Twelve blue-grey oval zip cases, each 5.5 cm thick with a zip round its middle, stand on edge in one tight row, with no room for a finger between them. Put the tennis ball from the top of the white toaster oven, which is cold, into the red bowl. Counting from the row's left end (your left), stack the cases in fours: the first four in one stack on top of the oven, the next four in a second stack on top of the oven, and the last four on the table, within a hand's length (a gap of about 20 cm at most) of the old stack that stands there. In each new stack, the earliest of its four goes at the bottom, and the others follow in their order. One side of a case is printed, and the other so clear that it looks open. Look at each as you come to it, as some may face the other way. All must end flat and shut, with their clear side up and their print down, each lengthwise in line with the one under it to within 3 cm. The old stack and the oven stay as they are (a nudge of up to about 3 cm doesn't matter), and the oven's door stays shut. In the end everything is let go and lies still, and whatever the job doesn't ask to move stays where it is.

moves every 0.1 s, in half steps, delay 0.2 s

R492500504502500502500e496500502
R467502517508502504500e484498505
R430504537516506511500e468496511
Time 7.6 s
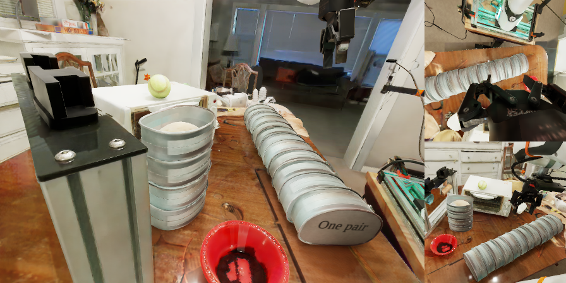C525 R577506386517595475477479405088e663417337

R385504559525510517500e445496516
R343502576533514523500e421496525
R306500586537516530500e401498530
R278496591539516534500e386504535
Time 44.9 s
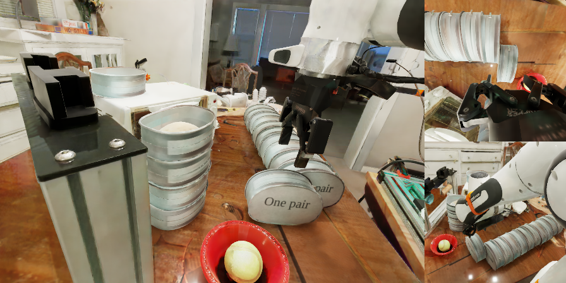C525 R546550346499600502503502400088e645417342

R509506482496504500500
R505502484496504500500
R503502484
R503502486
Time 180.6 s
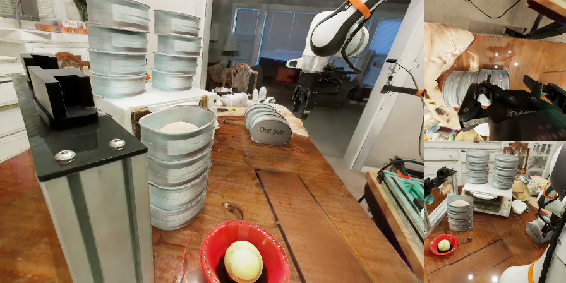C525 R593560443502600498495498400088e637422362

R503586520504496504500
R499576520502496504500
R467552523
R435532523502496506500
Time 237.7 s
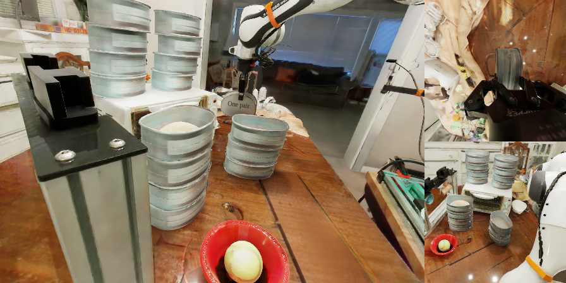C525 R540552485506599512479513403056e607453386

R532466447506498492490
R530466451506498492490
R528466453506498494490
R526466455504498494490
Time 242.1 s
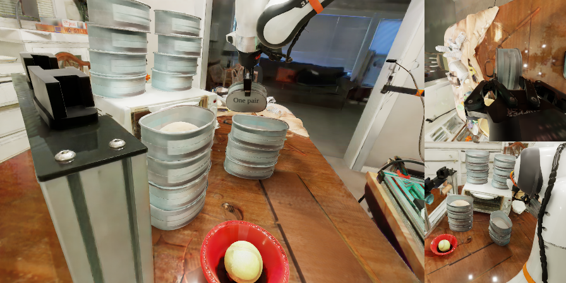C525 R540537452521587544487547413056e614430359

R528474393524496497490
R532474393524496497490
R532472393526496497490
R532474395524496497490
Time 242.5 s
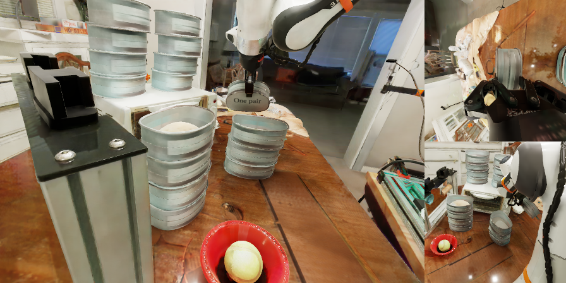C525 R538534438520580557490559420056e619426352

R532474391524496497490
R530476391526494497490
R530476397526494497490
R530478397528492499490
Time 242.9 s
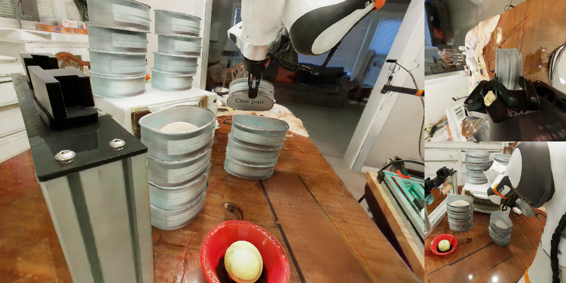C525 R538531424519571568493570429056e623423347

R530478397528492499490
R530478401528490499490
R530478401528490501490
R530480403528488501490
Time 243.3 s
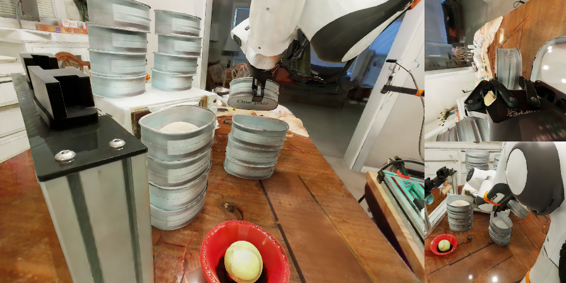C525 R537528410515560578497579439056e626422342

R530480407528488503490
R528482407528488503490
R528482407530486505490
R528484411530486505490
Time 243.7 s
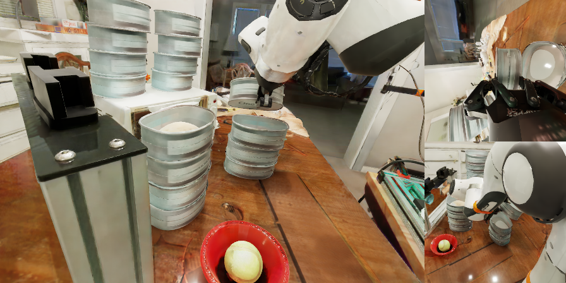C525 R537526395508549587498587451056e627421338

R529508439522490503490
R527534469512496500490
R526544497506500498490
R524544509504502496490
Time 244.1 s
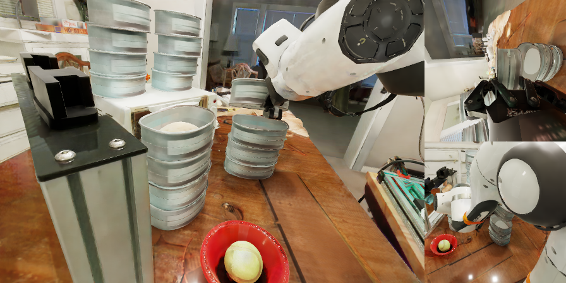C525 R537526383500539592498592461056e626421335

R520534509
R520522509
R518512509502502496533
R516506507500502496533
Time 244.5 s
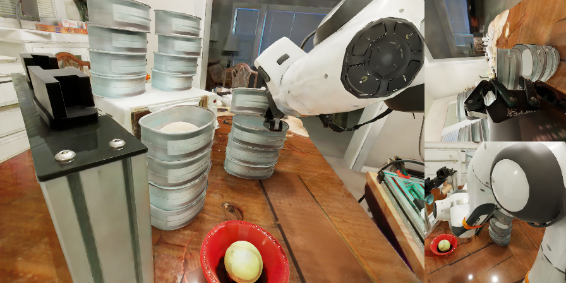C525 R538531383501538592498592462056e623422334

R516504507500502496533
R516504507500502496524
R516502507500502496515
R516502507500502496506
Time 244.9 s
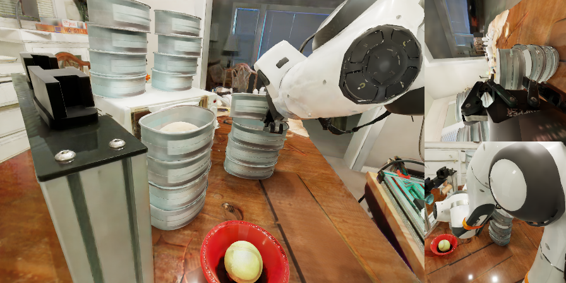C525 R538532383501538593498593462082e623423334

R516502507
R514502503
R508500500
R504498496
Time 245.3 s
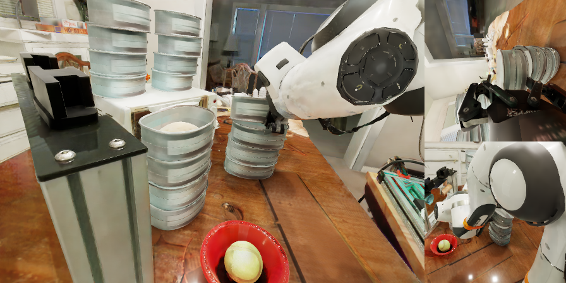C525 R540532384502538593499593462088e623423334

R502496496
R502496496
R502496498
R504498512492500500500
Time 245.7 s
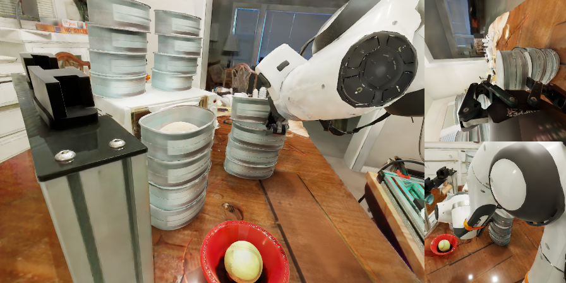C525 R540533384502538593499593462088e623423334

R503500526482500501500
R502502508482500501500
R502504488484500501500
R500504450488500502500
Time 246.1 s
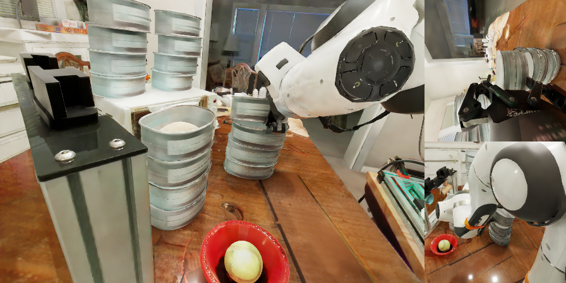C525 R540532386503540592500592460088e624422334

R499508422492498502500
R496482408494498502500
R496450408
R496422414
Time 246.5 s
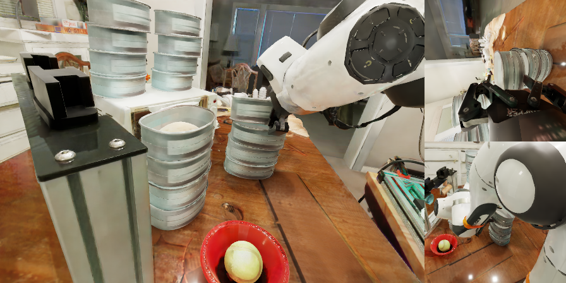C525 R540532379502544590500590456088e627421334

R493408420
R493404422
R495404422
R496434444
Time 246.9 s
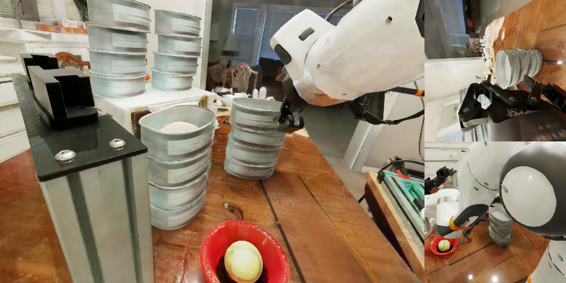C525 R540521366502544590499590456088e631420332

R495462466
R497488486
R496500496
R496502498
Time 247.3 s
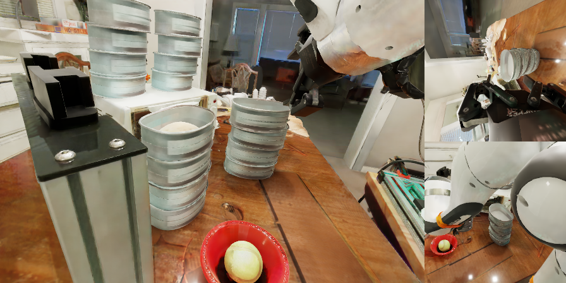C525 R540512359501544590499590456088e636419331

R494502496
R494502498
R492502498
R494502498
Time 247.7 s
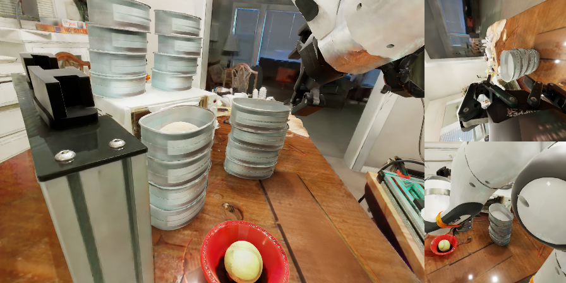C525 R540512359501545590499590455088e636419331

R494504498
R496502500
R498502500
hold
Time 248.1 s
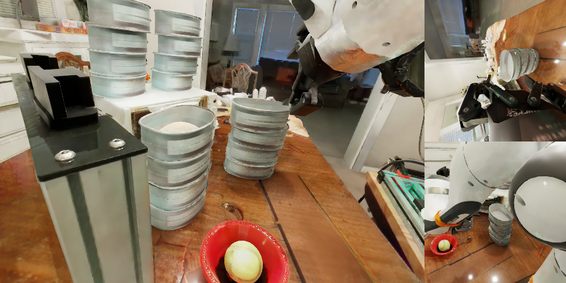C525 R539513359502545589499589455088e635419331

hold
hold
hold
hold
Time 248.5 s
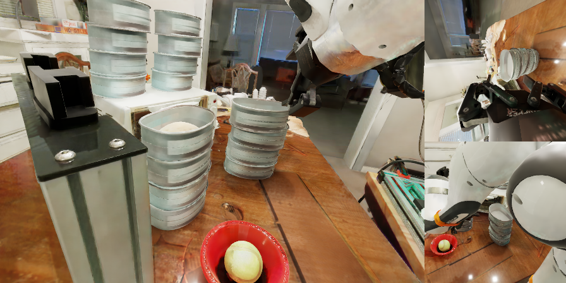C525 R539513359502545589499589455088e634419331

hold
hold
hold
hold
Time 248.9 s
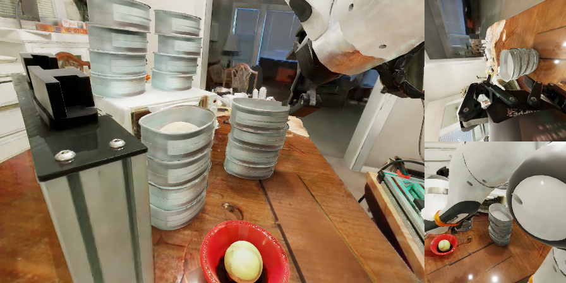C525 R539513359502545589499589455088e634419331

hold
hold
hold
hold
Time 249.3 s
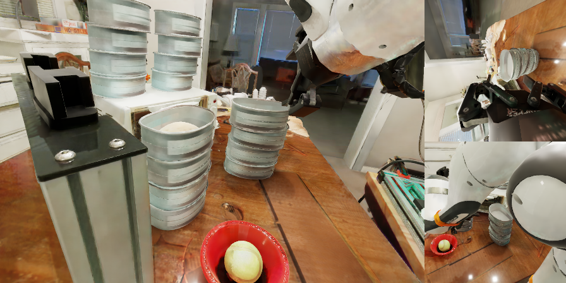C525 R539513359502545589499589455088e634419331

hold
hold
hold
hold
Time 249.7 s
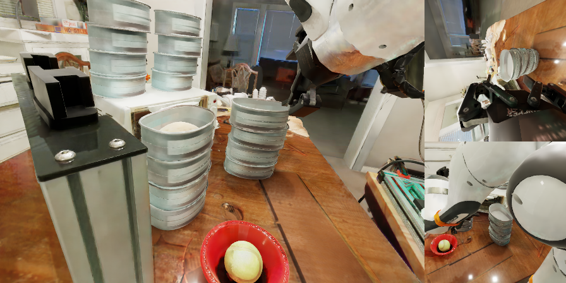C525 R539513359502545589499589455088e634419331

done
